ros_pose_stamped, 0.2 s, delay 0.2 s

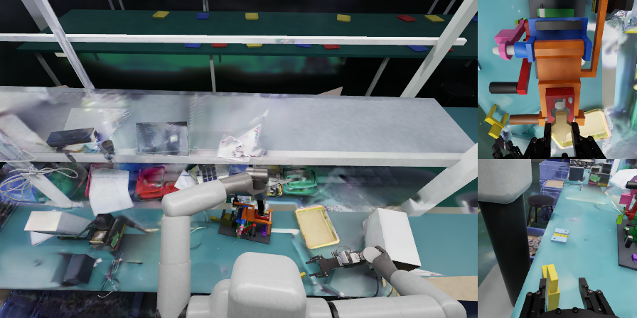R 206 -266 112, -15 94 -31, 98 18 5, 42. L 421 -55 238, -3 -17 -98, 99 -16 0, 26. Camera -52 57 1192, 63 0 -77, 2 -100 1
right_pose: {position: {x: 0.2062, y: -0.2657, z: 0.1116}, orientation: {x: -0.508, y: -0.631, z: -0.392, w: 0.436}}
right_gripper: {position: 0.0419}
left_pose: {position: {x: 0.4207, y: -0.0550, z: 0.2384}, orientation: {x: 0.760, y: 0.644, z: -0.069, w: 0.056}}
left_gripper: {position: 0.0256}

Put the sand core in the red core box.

right_pose: {position: {x: 0.1962, y: -0.2678, z: 0.1032}, orientation: {x: -0.518, y: -0.623, z: -0.379, w: 0.448}}
right_gripper: {position: 0.0405}
left_pose: {position: {x: 0.4205, y: -0.0544, z: 0.2372}, orientation: {x: 0.759, y: 0.645, z: -0.071, w: 0.054}}
left_gripper: {position: 0.0000}
